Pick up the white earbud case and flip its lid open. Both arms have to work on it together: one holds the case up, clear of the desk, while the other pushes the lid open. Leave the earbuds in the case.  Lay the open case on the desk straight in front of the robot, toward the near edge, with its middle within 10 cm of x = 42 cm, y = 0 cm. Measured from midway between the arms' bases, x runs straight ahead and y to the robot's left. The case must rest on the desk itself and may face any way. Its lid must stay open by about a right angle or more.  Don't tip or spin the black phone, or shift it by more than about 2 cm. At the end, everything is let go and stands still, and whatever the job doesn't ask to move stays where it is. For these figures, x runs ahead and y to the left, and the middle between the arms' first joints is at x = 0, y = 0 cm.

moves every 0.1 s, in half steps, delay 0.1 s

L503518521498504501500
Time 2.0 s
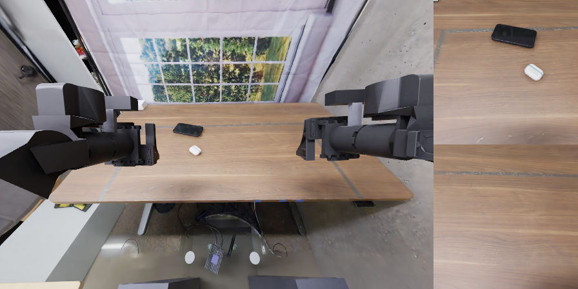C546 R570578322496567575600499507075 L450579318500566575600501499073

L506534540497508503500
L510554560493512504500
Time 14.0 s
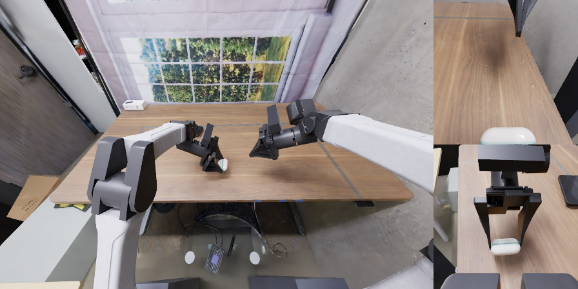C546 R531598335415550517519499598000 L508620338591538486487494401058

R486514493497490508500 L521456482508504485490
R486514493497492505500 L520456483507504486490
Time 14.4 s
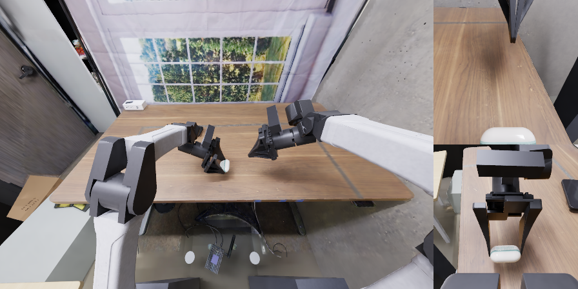C546 R530598334414549516517499598000 L510621337592536485486495401058

R493512495495494504500 L508456491506502489490
R493512495495496504500 L506456492505502490490
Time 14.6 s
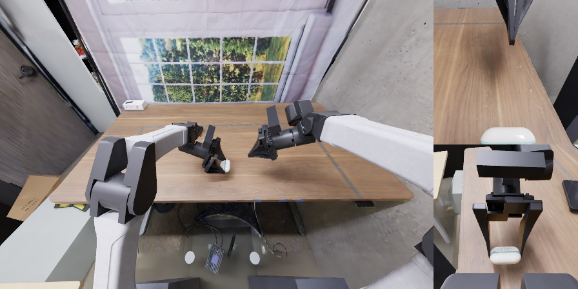C546 R530598335414548515517499599000 L510620337592536485486496401058

R493512492494496502500 L506456489505502490490
R495512494494498502500 L506460492503502492490
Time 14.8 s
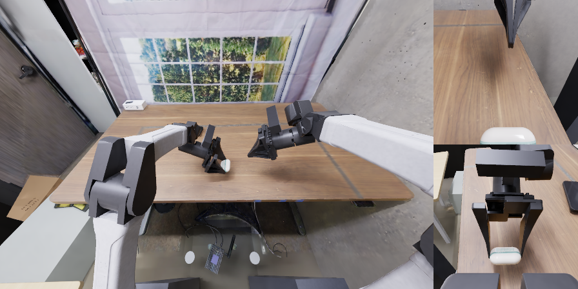C546 R530599335413548515516499599000 L510618337593535485486497401058

R498508494 L503474492502500493490
R498504494 L502492493
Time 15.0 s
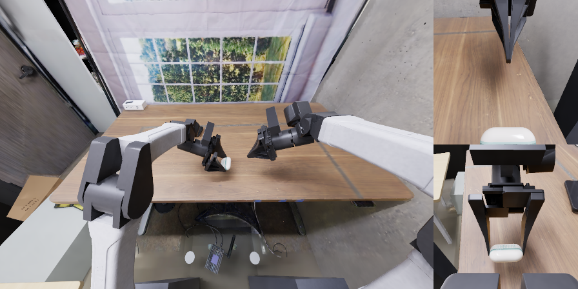C546 R529600334413547514516500599000 L511614336593533486485500401058

R499502496 L500506494
R499502496 L498510501
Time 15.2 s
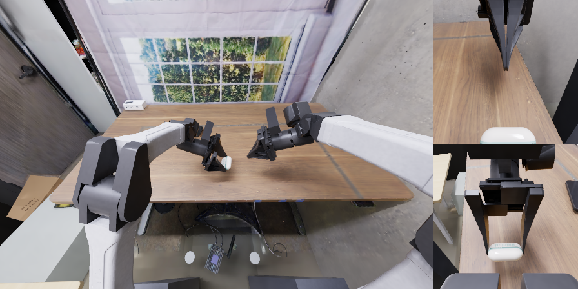C546 R529599334413547513515501599000 L511614335594532485485499401058

L500506506
L501506504
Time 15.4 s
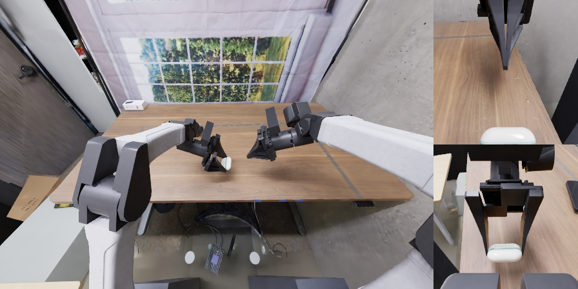C546 R529599334413547513515501599000 L511614335594532486485499401058

L500506503
L500506503
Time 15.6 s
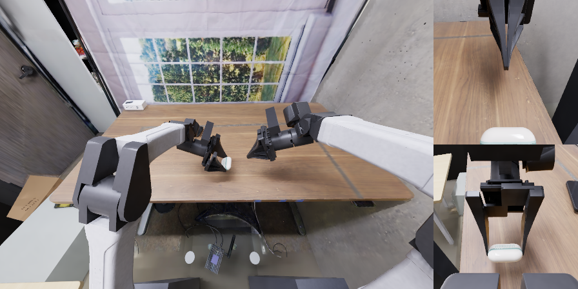C546 R529599334413547513515501599000 L511614336594532486485499401058

L498506501
L500506500
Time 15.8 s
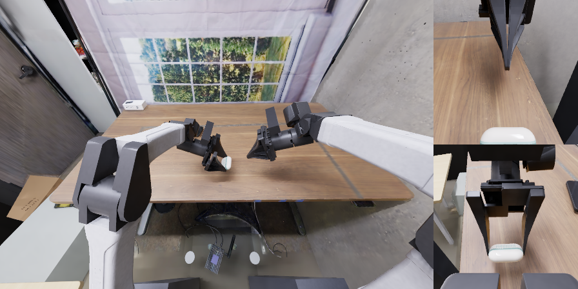C546 R529600334413547513515501599000 L511614336594532486485499401058

L500506500
L500506500
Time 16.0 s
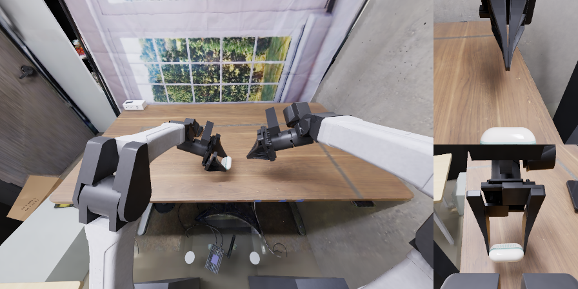C546 R529600334413547513515501599000 L511614336594532486485499401058

L499506498
L499506498
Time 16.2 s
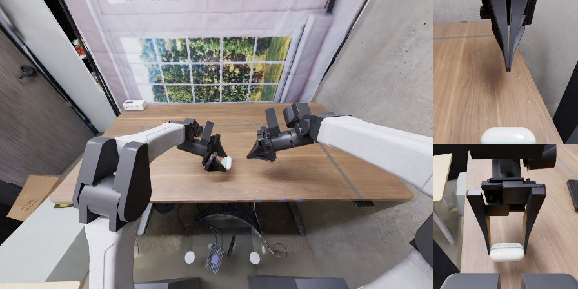C546 R529600334413547513515501599000 L511614336594532486485499401058

L499506498
L499506498
L500506500
L500506500
L500506500
R476498506502500499500 L500506500
R451498511503498497500 L500506500
R427506517 L498506501
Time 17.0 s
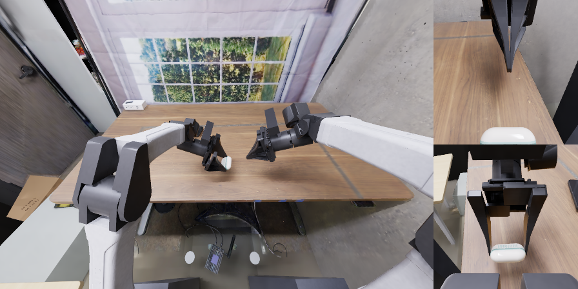C546 R526600333412547511514502599000 L511614336594532486485499401058

R419516526 L497504500
R448518532503506497500 L500502500
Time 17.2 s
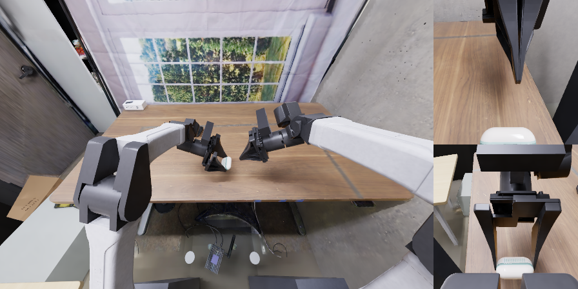C546 R518600332412547509511501599000 L511615336594532486485498401058

R454530538503510497500
R449536539503510497500
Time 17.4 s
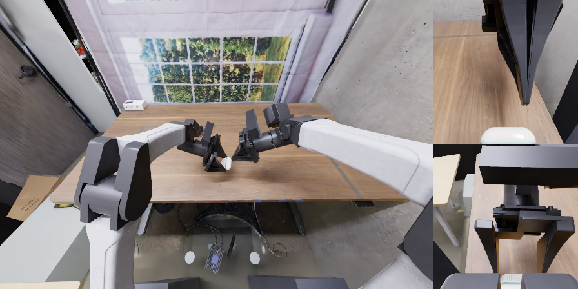C546 R513601333412547509511501599000 L511615336594532486485498401058

R462532536503510497500
R470534526502508496500
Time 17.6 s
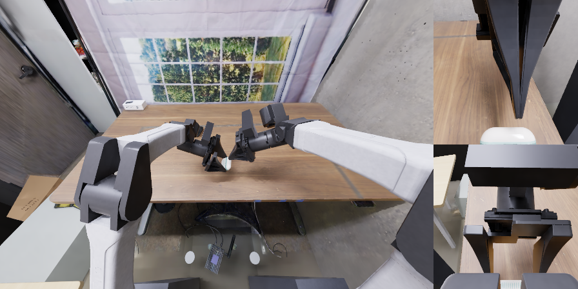C546 R510603335412547510511501599000 L511615336594532486485498401058

R484532524503508497500
R500534524503508497500
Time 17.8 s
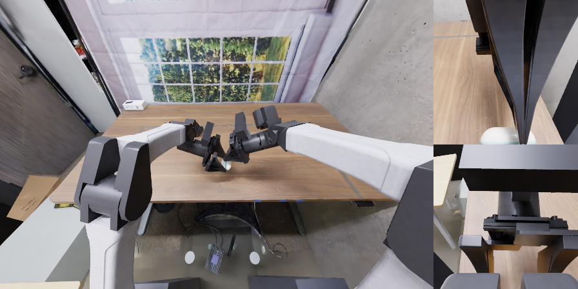C546 R507604334412547510511501599000 L511615336594532486485498401058

R509540522503506497500
R513542518500506497500
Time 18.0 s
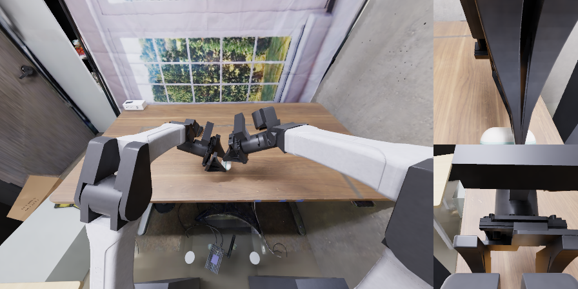C546 R507606335412547510512500599000 L511615336594532486485498401058

R515540517500506497500
R520532517503506497500
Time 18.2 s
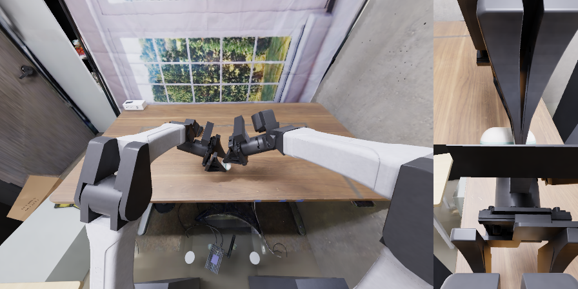C546 R507608334413547510512501599000 L511615336594532486485498401058

R524526519503506497500
R527518519503504497500
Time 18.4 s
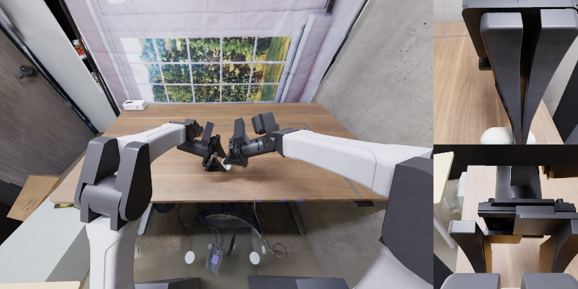C546 R508610334413547510512502599000 L511615336593533486485498401058

R530514519503504497500
R531514518503504497500 L497496500
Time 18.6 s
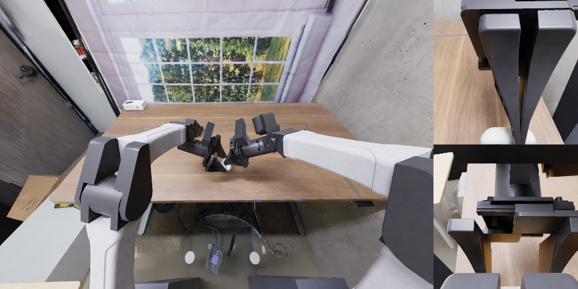C546 R509610335412547510512501599000 L511615336593533486485499401058

R533516513502504496500 L497496500
R533518511502504496500 L497496500
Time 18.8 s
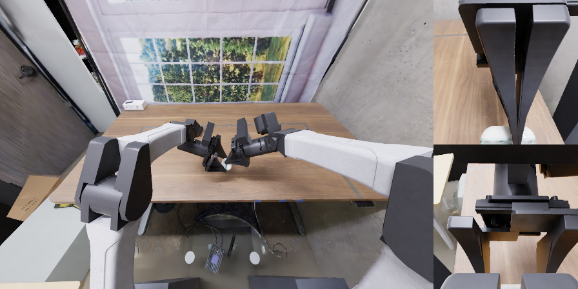C546 R510609335412546510512501599000 L511615336593533486485499401058

R535520509500506494500 L499496498
R538520509500506494500 L499496498
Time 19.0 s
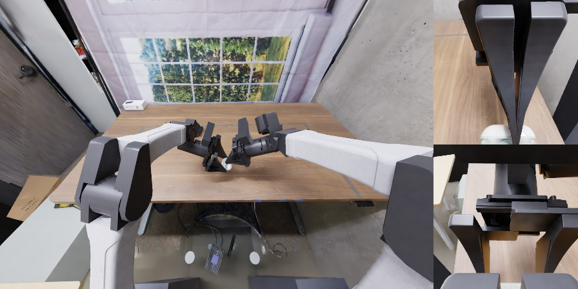C546 R510609335411545510511501599000 L511615336593533486485499401058

R539520508501508492500 L502496499
R541518507499508490500 L502494499
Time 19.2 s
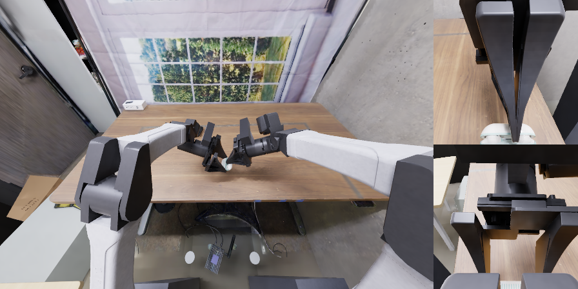C546 R511609335411544510511501599000 L511616336593534486485499401058

R541518507499508490500 L503494497
R543512507499508490500 L503494497
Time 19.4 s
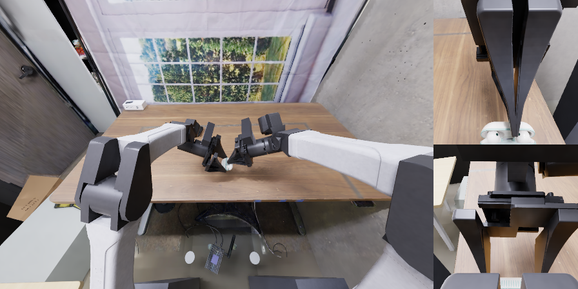C546 R512609335411544510512501599000 L511616336593534486485499401058

R546502504501506492500 L503494497
R552478502502504493500 L500496500
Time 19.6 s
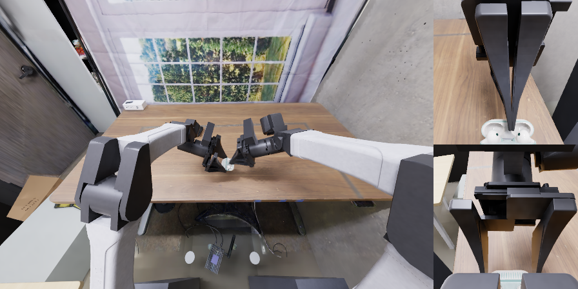C546 R516611335412546511513503599000 L511615335594532485485498401058

R555456499503502495500
R555436499506502495500
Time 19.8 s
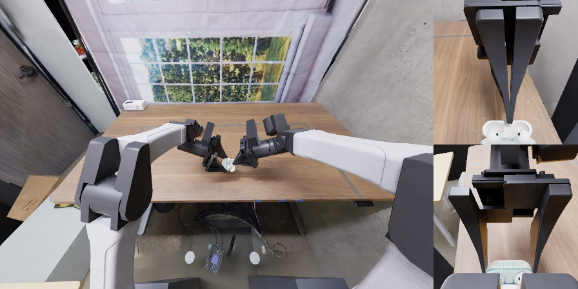C546 R519611334413548510514505599000 L511615335594532485485498401058

R551422503509500498500
R541428501510498499500
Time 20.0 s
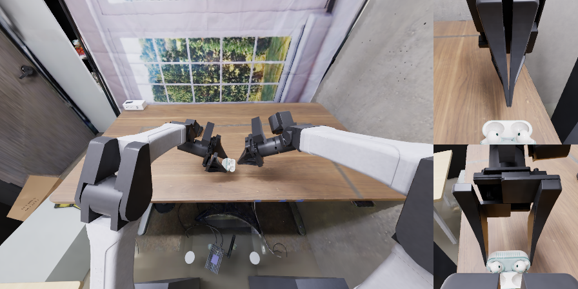C546 R523606334414549512515503599000 L511615335594532485485498401058

R533442498507498502500
R522464494
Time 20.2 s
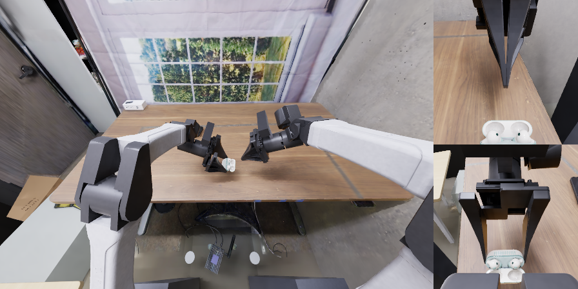C546 R526602334414549512515502599000 L511615335594532485485498401058

R513474497
R507476502
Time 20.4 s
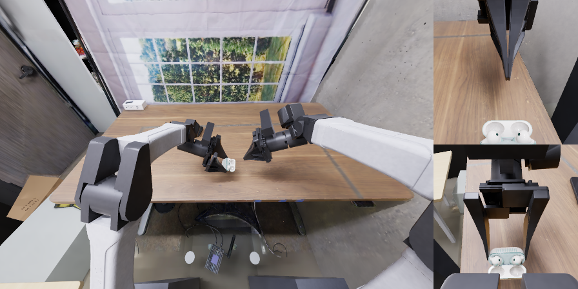C546 R527602333414549511515503599000 L511615335594532485485498401058

R505474506507498502500
R505474509508500501500
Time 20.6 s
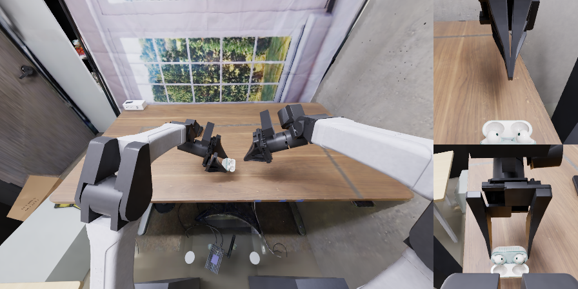C546 R527602333414549511515504599000 L511615335594532485485498401058

R505474512510500502500
R505476512510500502500
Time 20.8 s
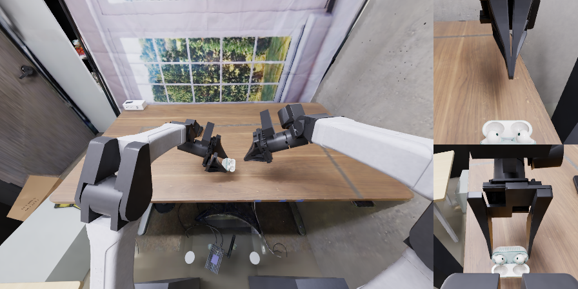C546 R527601333414549511514503599000 L511615335594532485485498401058

R504482507507500502500
R501490504
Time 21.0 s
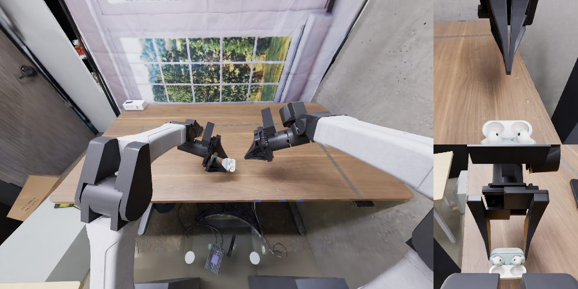C546 R527599334413548513515500599000 L511615335594532485485498401058

hold
hold
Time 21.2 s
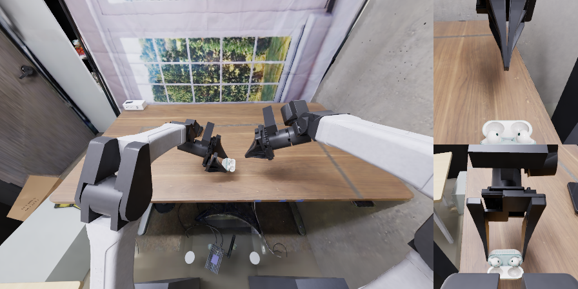C546 R527599334413548513514500599000 L511615335594532485485498401058

hold
R507504499499500498540 L501512502
R514506498499500498540 L501524502
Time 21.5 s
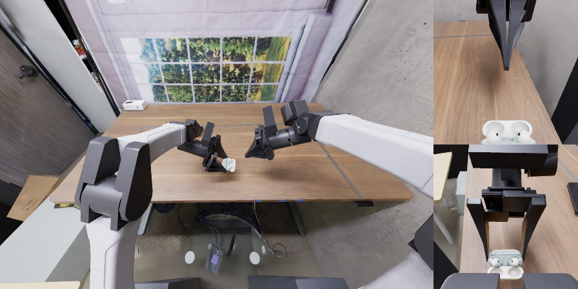C546 R528599334413548513514500599018 L511615335594532485485499401058

R527508497499500498540 L500544500
R536510495499500498540 L499564498
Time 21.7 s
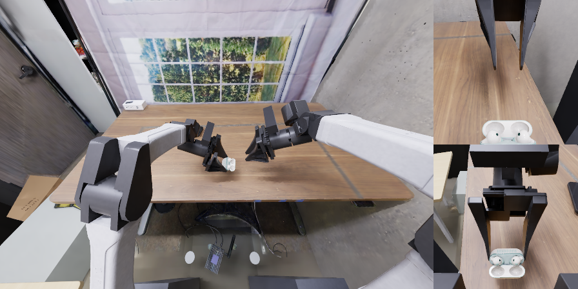C546 R529599334413548513514500599047 L511615336594532486485500401058

R527510495497500500527 L497560497
R523510493497498500517 L499562498
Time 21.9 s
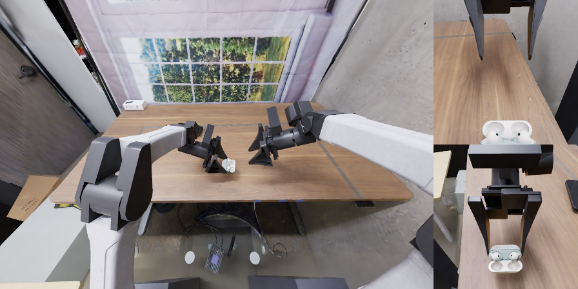C546 R532599334414548514515499599075 L511619336594532486485500401058

R519510491 L499562498
R519510491 L499562496
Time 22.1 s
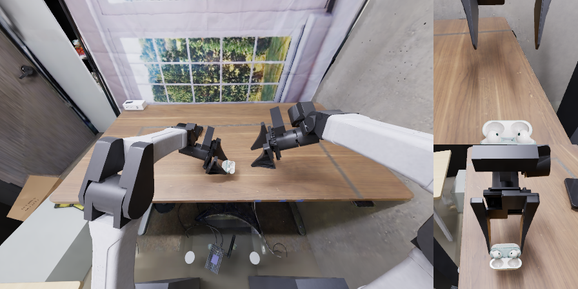C546 R533599334413548513515499599075 L511621336594532486485501401058

R514512495 L498554494494500502490
R512512495 L498550494494500502490
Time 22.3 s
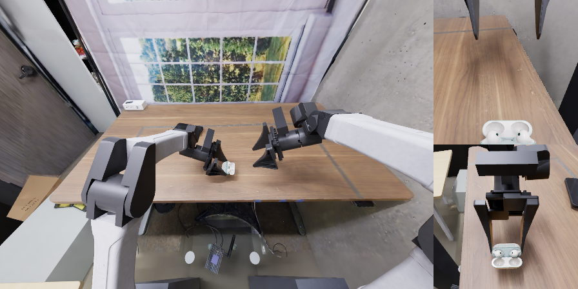C546 R535599333413548513514499599074 L511624336594532486485501401058

R510512496 L498546494
R511512498 L498546494
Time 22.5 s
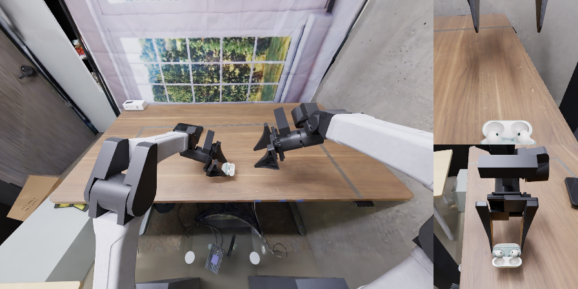C546 R536599333413548513514499599074 L512625336594532486485501401058

R511514498 L498548491494500502490
R513514499 L498550491494500502490
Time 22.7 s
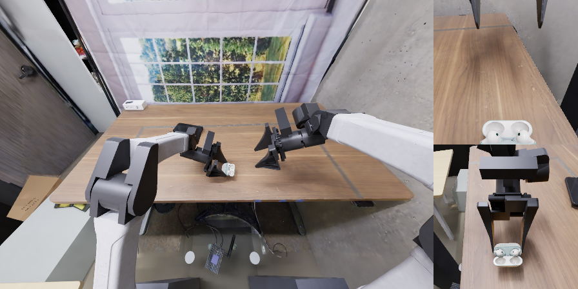C546 R537599333413548513514499599074 L512626336594532486485501401058

R511516498 L496550490494500502490
R509516498 L496544493494500502490
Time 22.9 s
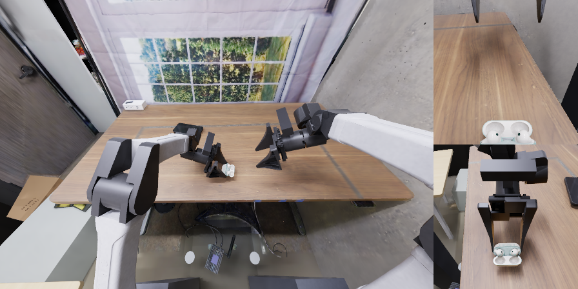C546 R538599333413548513514498599074 L512628336594532486485501401058

R506514498 L496538493494500502490
R502514499 L498532491494500502490
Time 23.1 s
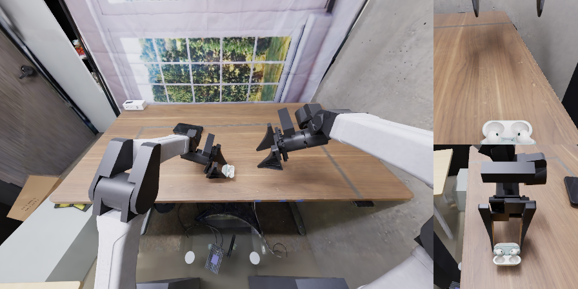C546 R538599333413548513514498599074 L511629336594532486485501401058

R502514499 L498530491494500502490
R501514502 L498528491494500502490
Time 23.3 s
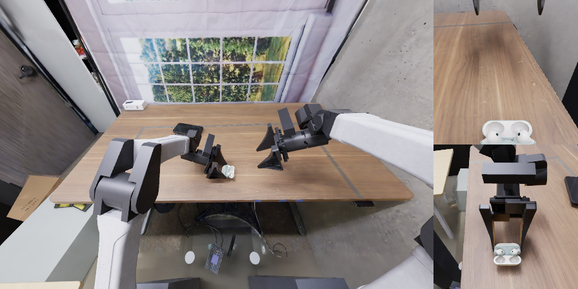C546 R538599333413548513514498599074 L512629336594532486485501401058

R501514502 L498526491494500502490
R501514502 L496520493
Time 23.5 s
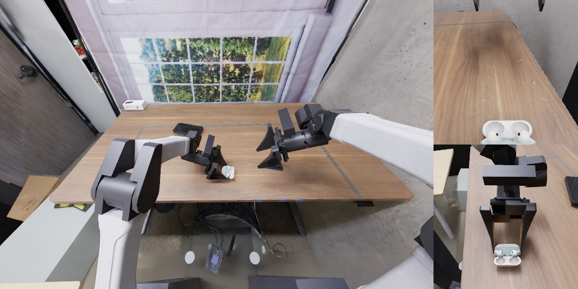C546 R538599333413548513514499599074 L511632335594532485485499401058

R501514502 L497510497
R501512502
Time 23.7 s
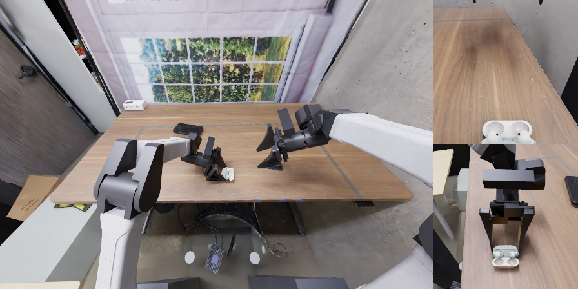C546 R538600333413548512514500599074 L511633335593532485485498401058

R500506500
hold
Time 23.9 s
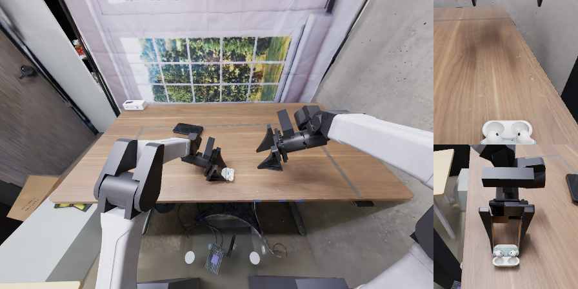C546 R538601333413548512514501599074 L511633335593532485485498401058

hold
hold
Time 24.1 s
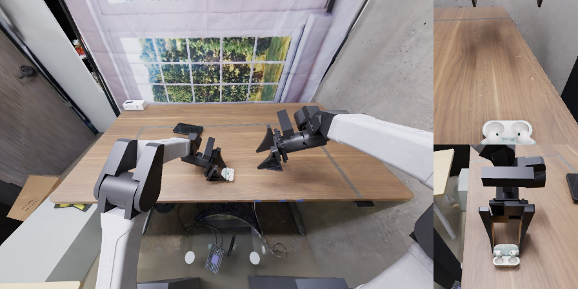C546 R538601333413548512514501599074 L511633335593532485485498401058

L500498500500500500517
L500498500500500500517
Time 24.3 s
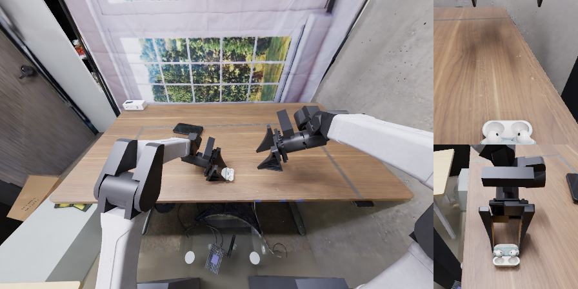C546 R538601333413548512514501599074 L511633335593532485485498401058

L500498500500500500516
hold
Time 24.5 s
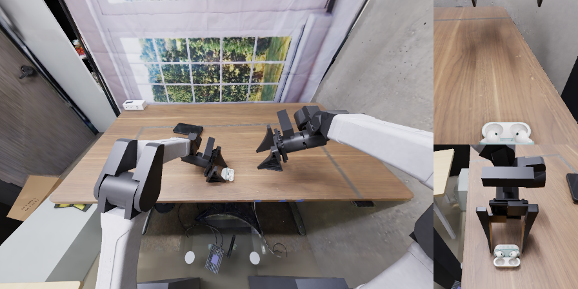C546 R538601333413548512514501599074 L511633335593532485485498401075

hold
hold
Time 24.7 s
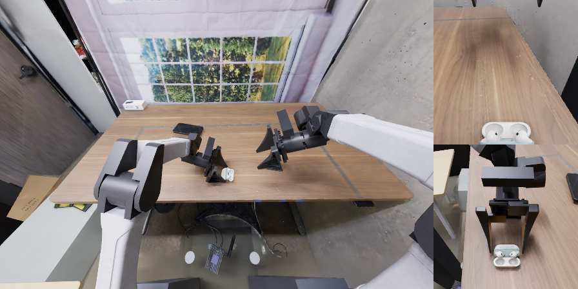C546 R538601333413548512514501599074 L511633335593532485485498401074

hold
L490484501
L479472503
L463454506
